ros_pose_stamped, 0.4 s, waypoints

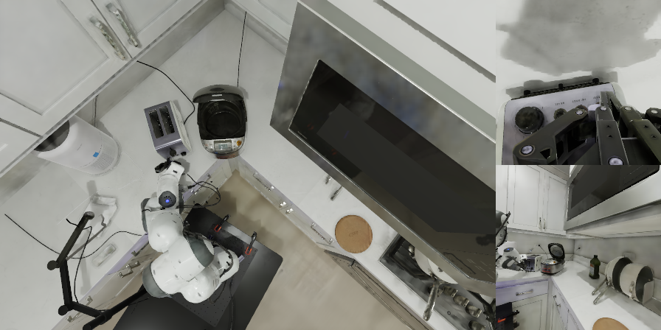R 314 479 53, 43 54 -72, -69 71 13, 0. Camera 250 -32 1289, 20 12 -97, 51 -86 0
pose: {position: {x: 0.3138, y: 0.4792, z: 0.0531}, orientation: {x: -0.325, y: 0.869, z: 0.193, w: 0.320}}
gripper: {position: 0.0003}

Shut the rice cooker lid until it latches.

pose: {position: {x: 0.2887, y: 0.4418, z: 0.0780}, orientation: {x: -0.327, y: 0.868, z: 0.191, w: 0.320}}
gripper: {position: 0.0004}
